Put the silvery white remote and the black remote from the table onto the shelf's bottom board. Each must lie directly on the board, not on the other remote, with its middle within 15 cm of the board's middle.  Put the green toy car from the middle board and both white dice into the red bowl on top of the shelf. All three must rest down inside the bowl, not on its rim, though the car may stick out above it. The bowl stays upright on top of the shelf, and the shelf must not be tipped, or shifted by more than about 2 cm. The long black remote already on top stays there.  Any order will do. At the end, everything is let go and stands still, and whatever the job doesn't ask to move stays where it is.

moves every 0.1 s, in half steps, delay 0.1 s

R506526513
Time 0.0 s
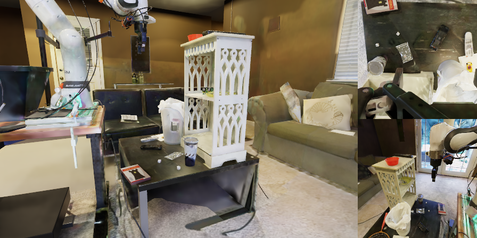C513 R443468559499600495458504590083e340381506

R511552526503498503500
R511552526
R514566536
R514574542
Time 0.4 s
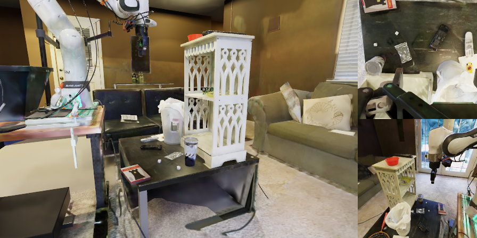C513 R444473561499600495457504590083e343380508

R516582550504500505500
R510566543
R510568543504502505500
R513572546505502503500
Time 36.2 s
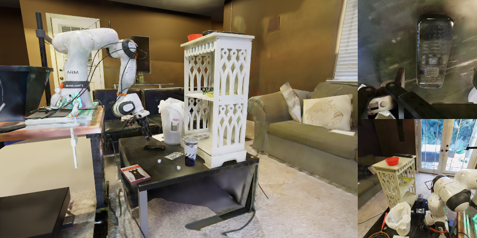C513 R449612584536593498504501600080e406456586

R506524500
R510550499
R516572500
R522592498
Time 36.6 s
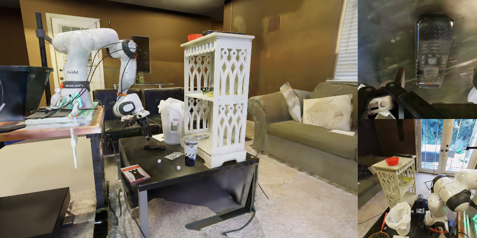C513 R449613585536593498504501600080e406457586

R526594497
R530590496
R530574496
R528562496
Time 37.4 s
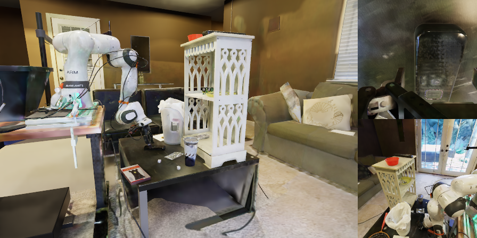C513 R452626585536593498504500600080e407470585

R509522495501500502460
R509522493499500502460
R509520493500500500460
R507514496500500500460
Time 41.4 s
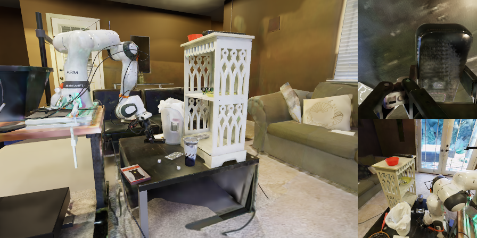C513 R455615583537593498504501600053e409459584

R577462485493494504490
R575458487493494506490
R579454486493494506490
R561462489493494506490
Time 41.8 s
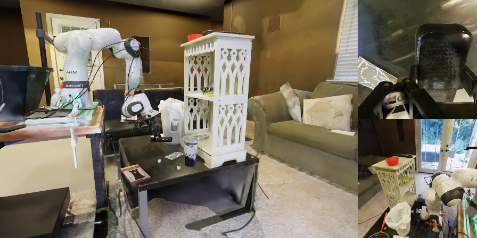C513 R468610580539592497504502600053e413456581

R561462487495494505490
R563462487495494505490
R572458484495494505490
R558464486495494505490
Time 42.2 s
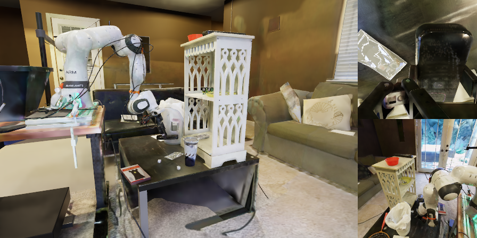C513 R478605578539592496503503600053e418452577

R564466482495494505490
R566470477495494505490
R574470473495494505490
R561476479495494505490
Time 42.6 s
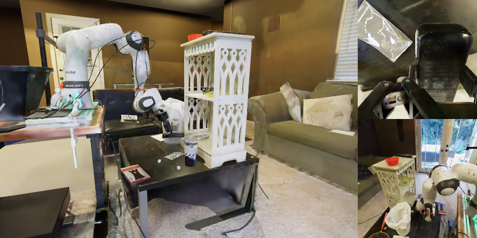C513 R489601575540592496502504600053e422449573

R563480474498494507490
R566482469498494507490
R575484465498494507490
R561486473497494505490
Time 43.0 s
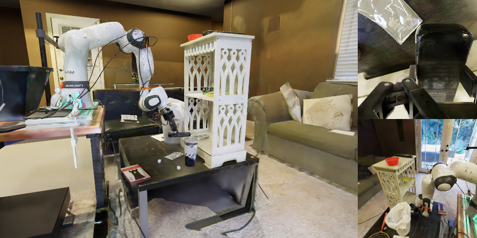C513 R499599570540592496501504600053e427448567

R563490472497494505490
R563494472500494506490
R570496468500492506490
R558498476500494506490
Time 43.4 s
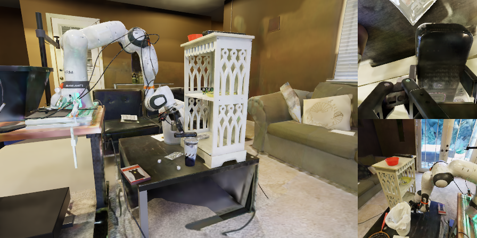C513 R510597564540592495500505600053e432448560

R566504475501490504490
R571508478501488504490
R579514478501486504490
R564514484501488504490
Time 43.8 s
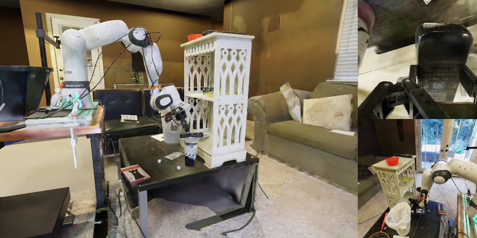C513 R519596558540592497497505600053e437449552

R572520488503482503490
R576526497503476503490
R578530503505474503490
R576534504505474503490
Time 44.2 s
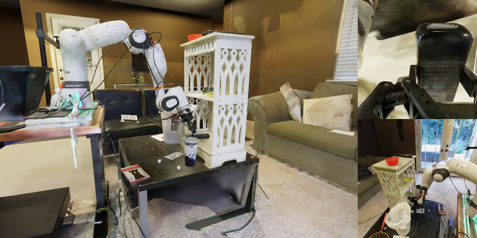C513 R529598554539592501490503599053e442453542

R566536506502476501490
R557536511502478501490
R546534516502482501490
R535528521502486501490
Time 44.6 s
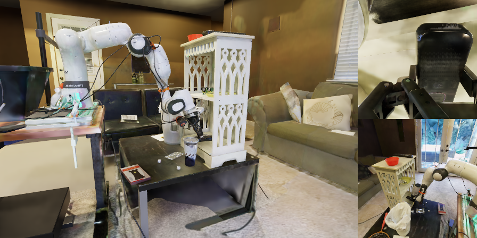C513 R538601552539592506481501598053e445460532

R526526520501488502490
R522524519501490502490
R519524517501492502490
R517524516501492502490
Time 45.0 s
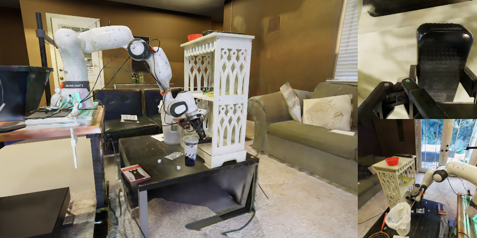C513 R541604553539592509477500597053e445466530

R516524514499492502490
R514520513499492502490
R512516513499494502490
R510512514501494502490
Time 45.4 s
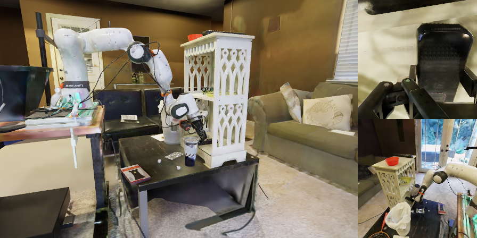C513 R543606554539592509476500597053e445469529

R506508513
R504508513
R503506512499494502522
R503506512499494502522
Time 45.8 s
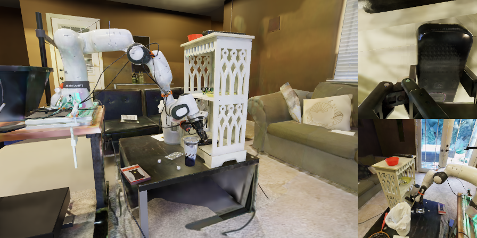C513 R544607554539592510476500597053e445471528

R501504510499496502522
R500504506499498502515
R499504502498498501507
R498504501
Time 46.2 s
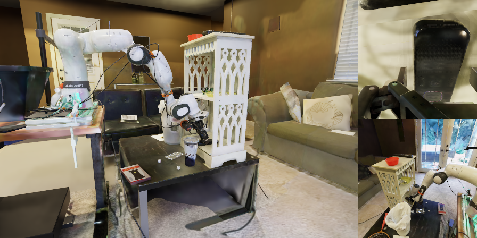C513 R544607555538592510474500597075e444472529

R498504501
hold
hold
hold
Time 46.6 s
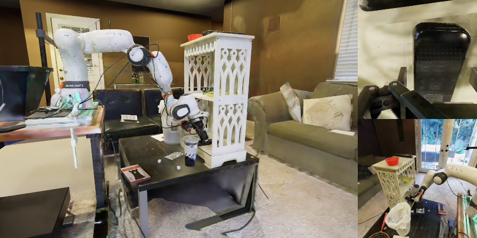C513 R544608555538592510473501596075e444472529

hold
hold
hold
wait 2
R499498496
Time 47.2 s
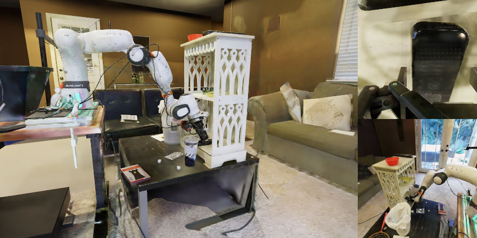C513 R544608556538592510473501596075e444472529

R499498496
hold
hold
hold
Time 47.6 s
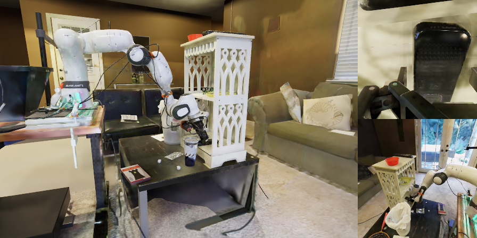C513 R544608555538592509473501596075e444472529

hold
R483478499502502501500
R468458496502500501500
R439450505502496508500
R414446513502490514500
R413450516500488516500
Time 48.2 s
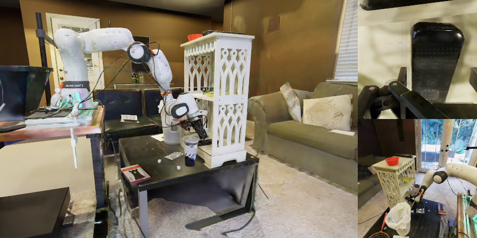C513 R542605556538592510472501596075e445468529

R401464525502484520500
R393478532504482522500
R384490537505478526500
R378498526505478526500
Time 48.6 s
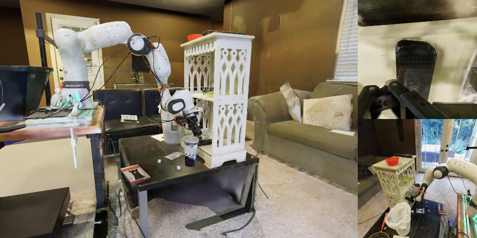C513 R531602559531594512467499594075e445458529

R377500513505480524500
R378500503505482519500
R409494500504486515500
R412492496505488511467
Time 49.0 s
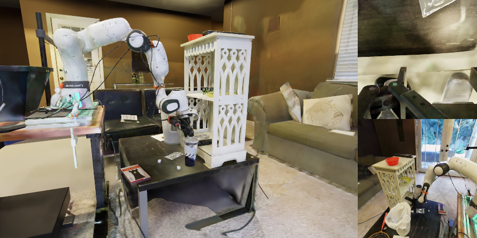C513 R516605561521597515461494592075e446454526

R412490491507488509466
R401494488507488509470
R421490493508490506479
R430490478505490505488
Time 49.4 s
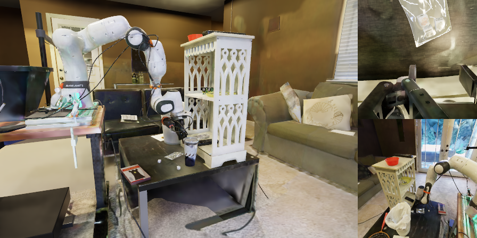C513 R504607558516597516458492590049e446451524

R435492462505490503500
R434494448505490503500
R445496430502490501500
R459496418502490499500
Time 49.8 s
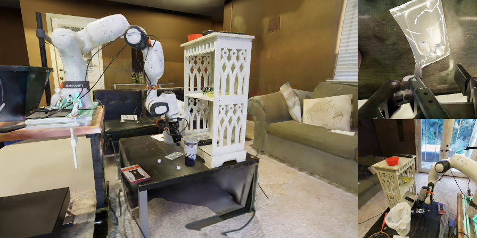C513 R496609552514598517456491589041e446451519

R471496411499492498500
R481492441501492498500
R488492443501492496500
R494494441500492494500
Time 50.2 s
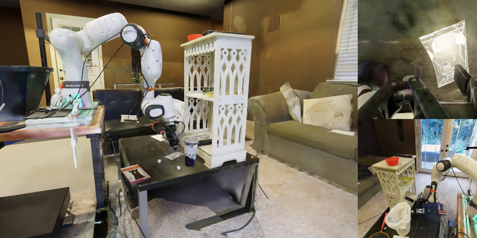C513 R492611538514598516455492589041e446451511

R499498428498492494500
R498498447499494496500
R502500441500494494500
R506502440500494494500
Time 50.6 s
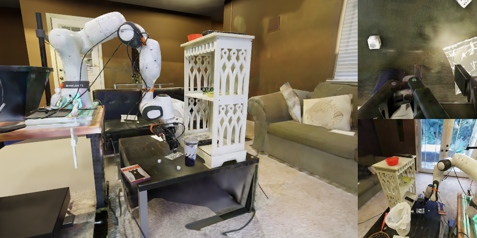C513 R492612527516598514454495589041e446451506

R509504435500494492500
R508506446500494494500
R512506453500494494500
R515508465500494494500
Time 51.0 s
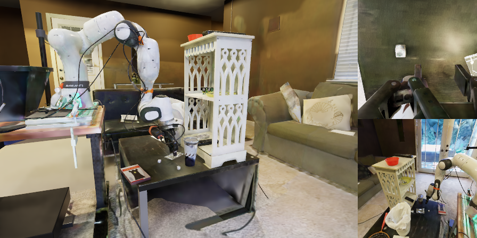C513 R493612517517598512454497589041e445451500

R519508470500494494500
R518508476502494493500
R516508481502494493500
R514506484502494493500
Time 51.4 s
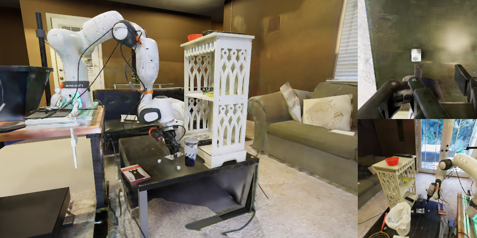C513 R494612511519598511454499589041e444452497

R513506486503494495500
R513506488503494495500
R514506490501494496500
R512506490501496496500
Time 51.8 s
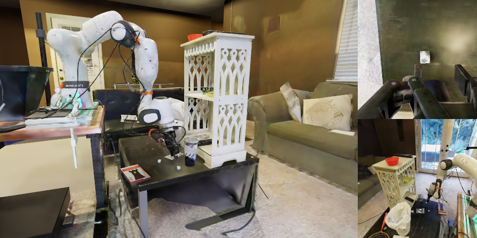C513 R495613507520597510453500588041e444453495

R512504497501496496500
R509504502503494497500
R508504506503494497500
R508504506503494497500
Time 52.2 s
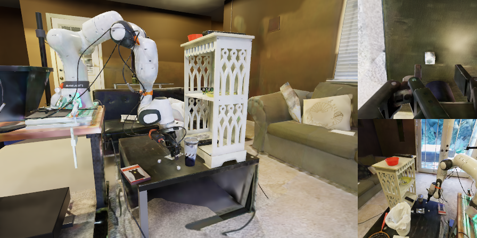C513 R495613505520597510453501588041e444453494

R507504509503496497500
R507504509503496497500
R507502509
R507502509
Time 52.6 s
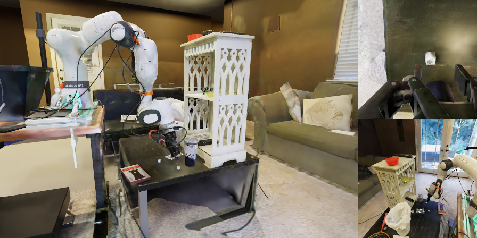C513 R495613505520597510452501588041e443454494

R506500507
R503500503
hold
hold
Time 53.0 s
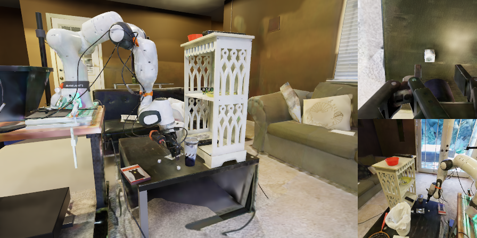C513 R496614506521597512451500587041e443455493

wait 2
R504522501
R511546501500498500500
R513564503
R516576504
R516574504
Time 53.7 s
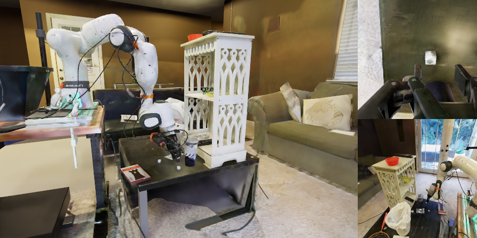C513 R497618507522597512451500587041e443459493

R515566502
R515552500
R514542498
R510526497
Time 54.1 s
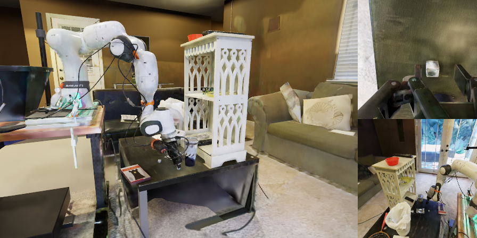C513 R499626508523597513451500587041e443468493

R507516496
R503510497
R501506498
R499506498497498505460
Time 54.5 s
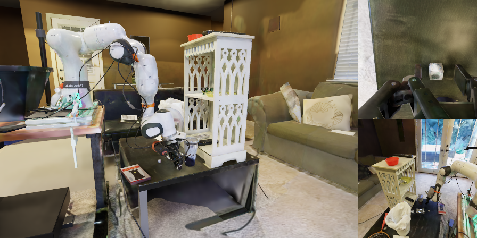C513 R500629508523596512451501587041e442471493

R498504499497498505460
R498504499499498504462
R498502499499500502470
R498500501501500502479
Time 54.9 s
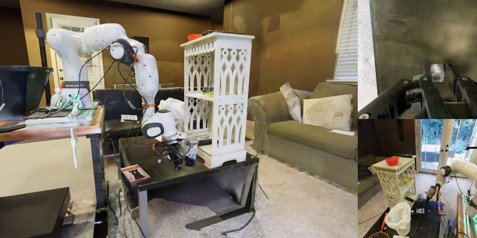C513 R500629507522597512450500587018e442471493

R498500499500500500484
R498500499500500500484
R498500499500500500484
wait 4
R496480499
R495460497
R488430493
R483402490
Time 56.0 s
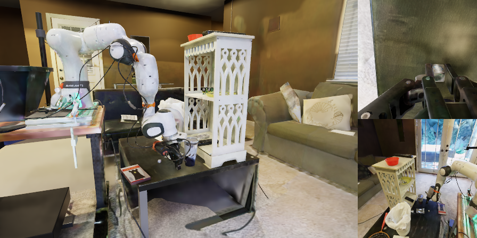C513 R500628507521597512450500587016e442470493

R483410492
R482430495
R482454497
R483472499
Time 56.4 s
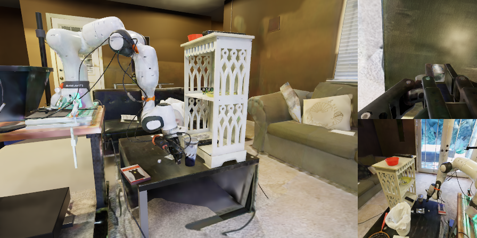C513 R500620506521597512450500587016e443462492

R487480499
R491482498
R495482497
R499486496
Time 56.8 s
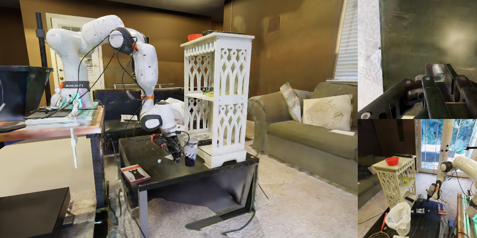C513 R498618506521597513450500587016e443460491

R501490498
R502496501
hold
R501504504
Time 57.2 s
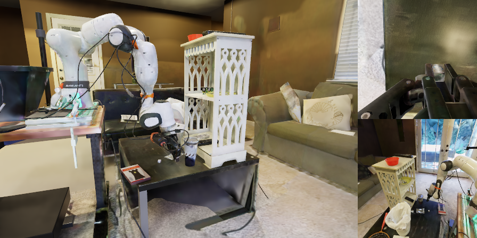C513 R498616506521597512450500587016e443458491

R501504502
R502504501
R502504499
R502504499
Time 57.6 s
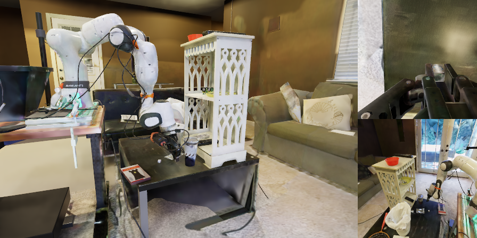C513 R497616506521597512450500586016e443458492

R502504499
R502504499
R502504501
R503472510497508503490
R502440520493516506490
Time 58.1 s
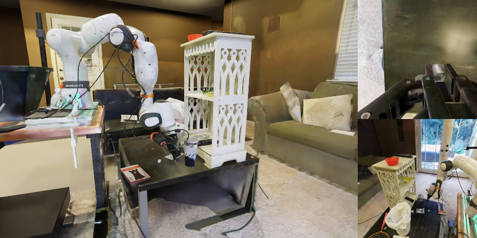C513 R497616506521597512450500587015e443457493

R501398533488524508490
R497362542484530511490
R493338548485534513490
R484328546485536514490
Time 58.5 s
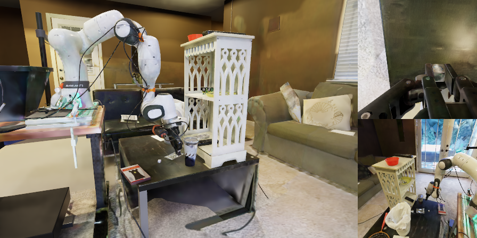C513 R501606511522597506460504591015e444447503

R474326540486534516490
R469330531488534516490
R467332530490532515490
R467336532494532514490
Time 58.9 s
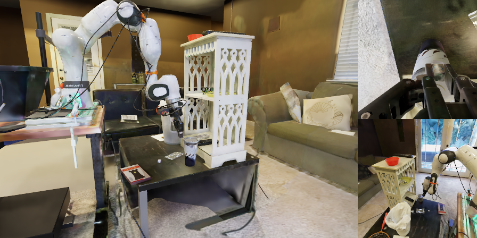C513 R503582519519598496474509596015e439425519

R470338533495530512490
R470340535497528511490
R473342537496526509490
R473344539498524509490
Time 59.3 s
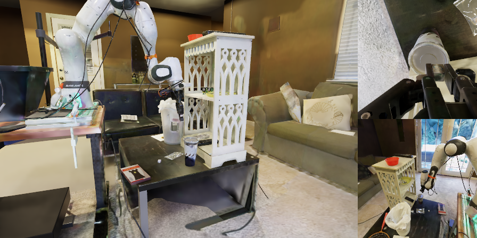C513 R505559524516598490488512599015e427407526

R476346540500524508490
R476348542502522508490
R476350542502520508490
R476350542502518508490
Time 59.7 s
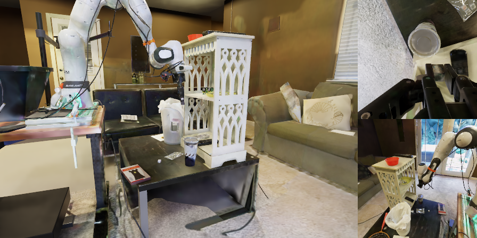C513 R506537531515598487499513599015e414395528

R477352546502516506490
R482350547502514506490
R486352547500510506490
R490352544500508506490
